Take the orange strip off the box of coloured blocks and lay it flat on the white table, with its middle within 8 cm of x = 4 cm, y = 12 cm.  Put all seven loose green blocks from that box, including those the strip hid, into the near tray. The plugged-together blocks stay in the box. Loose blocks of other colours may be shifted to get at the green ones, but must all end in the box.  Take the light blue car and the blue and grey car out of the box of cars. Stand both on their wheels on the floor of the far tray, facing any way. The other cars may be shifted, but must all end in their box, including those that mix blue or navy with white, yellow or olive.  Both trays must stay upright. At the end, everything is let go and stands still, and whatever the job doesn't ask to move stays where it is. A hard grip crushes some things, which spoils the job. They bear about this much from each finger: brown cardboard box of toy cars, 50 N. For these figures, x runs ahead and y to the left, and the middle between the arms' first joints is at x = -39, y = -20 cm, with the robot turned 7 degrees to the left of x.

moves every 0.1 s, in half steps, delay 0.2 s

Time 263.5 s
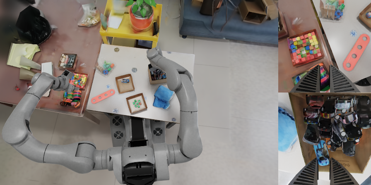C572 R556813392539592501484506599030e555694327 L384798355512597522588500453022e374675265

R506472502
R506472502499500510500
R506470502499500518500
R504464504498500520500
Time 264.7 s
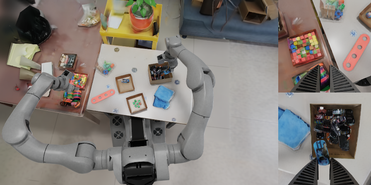C572 R557797391508600495482506598030e575684321 L384798355512597522588500453022e374675265

R498494504
R498496502
hold
hold
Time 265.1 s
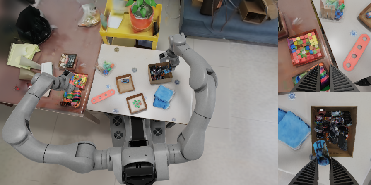C572 R557796392507600495482506598030e576684320 L384798355512597522588500453022e374675265

hold
R484500505502502502500e498498500
R440506519507506509500e485502507
R389512534513514515500e469510514
R347522532515520519500e454518521
R326528523513526519500e442524522
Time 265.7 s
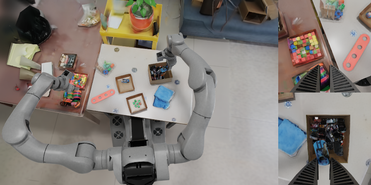C572 R544796396499600501487499599030e573685321 L384798355512597522588500453022e374675265

R320534498509530517500e432528523
R328540471503530514500e428532519
R346544438495528510500e429534515
R370546412490524503500e429534511
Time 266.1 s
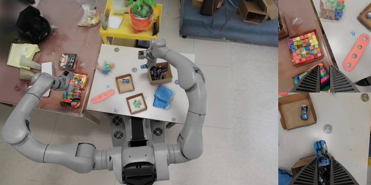C572 R504800398484598510509491599030e561689325 L384798355512597522588500453022e374675265

R398546394486520497500e433532507
R426538392485514493500e442530504
R453530406487508491500e456524501
R479522440490504493500e474516500
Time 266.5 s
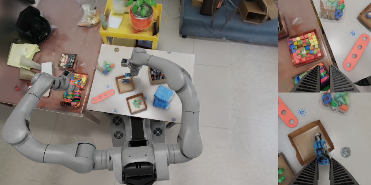C572 R480806378484599505524499597030e549694327 L384798355512597522588500453022e374675265

R496512474e490508499
R502506494
R504504498
R504504498
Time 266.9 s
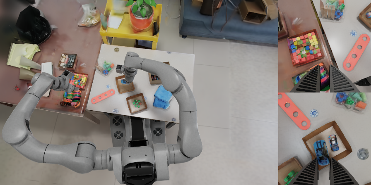C572 R477808371486599501526503597030e544697327 L384798355512597522588500453022e374675265

R504504498
R504504498
R502504498
hold
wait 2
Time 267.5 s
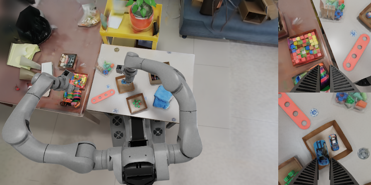C572 R477809371487599501526503597030e544698327 L384798355512597522588500453022e374675265

hold
R500542504e498526502
R500618504502496500500e490576503
R504640498502492498500e488588501
R503584488e492552499
R500526496
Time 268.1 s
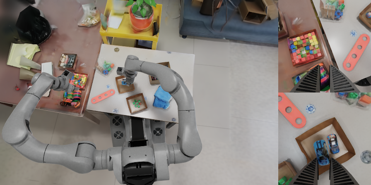C572 R477826372487599502523501597030e543705327 L384798355512597522588500453022e374675265

R504504504
R504502502
R504502502
R504502502
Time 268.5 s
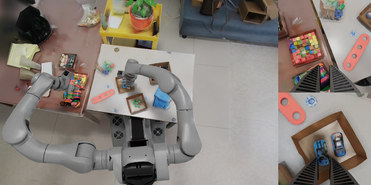C572 R477829371487599501523502597030e542710327 L384798355512597522588500453022e374675265

R504502502
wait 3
R502500502500500500514
R500500502500500500511
R500500500500500500505
hold
hold
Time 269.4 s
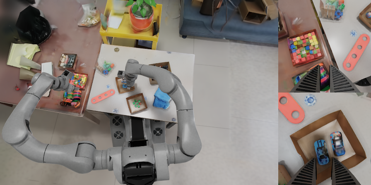C572 R477829371487599501523501597040e542709327 L384798355512597522588500453022e374675265

hold
R500488500
R500476500
R500474502
R496472500
R494468498
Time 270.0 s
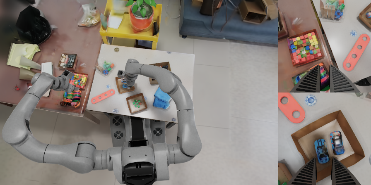C572 R478827371488599502522501597040e543708327 L384798355512597522588500453022e374675265

R494472500
R496470500
R494466498
R494472498
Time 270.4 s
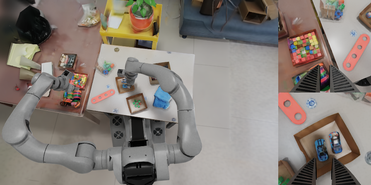C572 R478822372488599502522501597040e543705327 L384798355512597522588500453022e374675265

R494472498
R496468498
R496472500
R494484500
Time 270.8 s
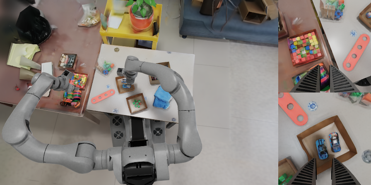C572 R478817372488599502522501597040e543702327 L384798355512597522588500453022e374675265

R494490498
R494492498
R494494496
R494494496
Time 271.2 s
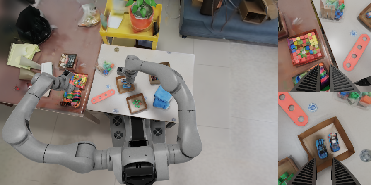C572 R478816372488599502522501597040e544701327 L384798355512597522588500453022e374675265

R494494498
R496496500
hold
hold
hold
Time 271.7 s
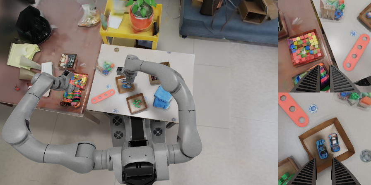C572 R477815371487599502522501597040e546697326 L384798355512597522588500453022e374675265

hold
R526476506e520472500
R584428508e567412491
R626392504e602368474
R600400498e587386467
R544446501e542444479
R512484503
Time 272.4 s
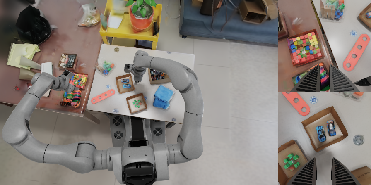C572 R496800370488599501522502597040e556684324 L384798355512597522588500453022e374675265

R504500500
R504502500
R504504502
R504504502
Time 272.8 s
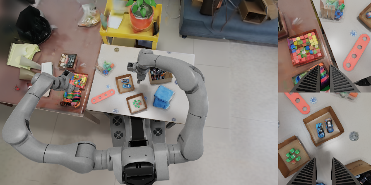C572 R497797370487599501522501597040e560679322 L384798355512597522588500453022e374675265

R504502500
hold
hold
hold
hold
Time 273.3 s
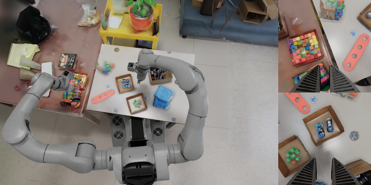C572 R497798370487599501522502597040e560679322 L384798355512597522588500453022e374675265

hold
hold
hold
hold
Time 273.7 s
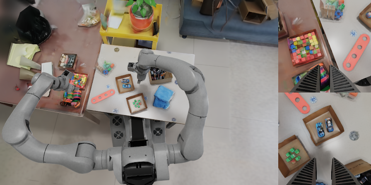C572 R497798370487599501522502597040e560679322 L384798355512597522588500453022e374675265

hold
hold
hold
hold
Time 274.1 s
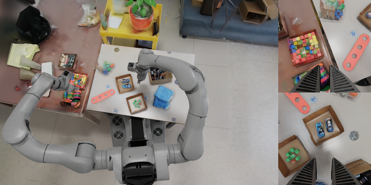C572 R497798370487599501522501597040e560679322 L384798355512597522588500453022e374675265

hold
hold
hold
hold
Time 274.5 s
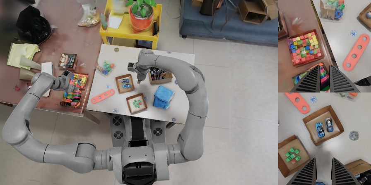C572 R497798370487599501522501597040e560679322 L384798355512597522588500453022e374675265

done
